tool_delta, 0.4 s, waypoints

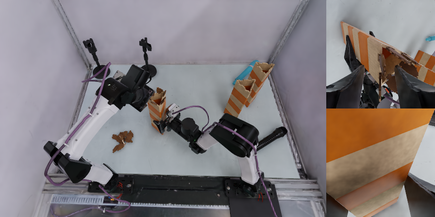R -49 864 499, -73 3 68, 68 0 73, 73. L -92 671 472, 6 79 61, 60 -52 61, 44. Camera 963, -4 85 53, 100 4 0

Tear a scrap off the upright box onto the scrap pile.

R487500499500495499494 L505500499501503498499
